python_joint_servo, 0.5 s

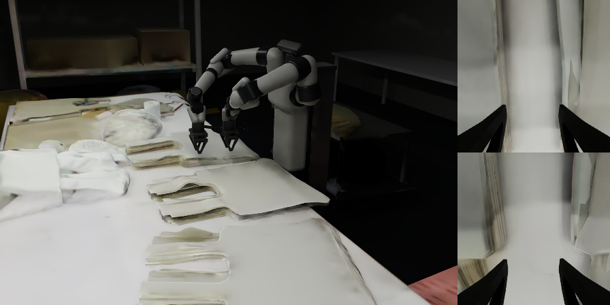R joints -76 55 -86 -102 -38 -41 -53, 359 -171 102, 1 -2 -100, 3 100 -2, 47. L joints -76 3 -93 -111 -19 14 -70, 209 -169 97, -1 0 -100, 1 100 0, 47. Camera 937 1751 820, -33 -88 -34, -94 35 0
right.servo_j([-1.320, 0.957, -1.493, -1.786, -0.672, -0.721, -0.929])
right.gripper.move(0.047)
left.servo_j([-1.329, 0.048, -1.631, -1.930, -0.333, 0.245, -1.216])
left.gripper.move(0.047)

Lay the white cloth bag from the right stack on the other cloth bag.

right.servo_j([-1.321, 1.010, -1.488, -1.756, -0.659, -0.734, -0.904])
right.gripper.move(0.055)
left.servo_j([-1.325, -0.005, -1.607, -1.862, -0.337, 0.163, -1.233])
left.gripper.move(0.055)
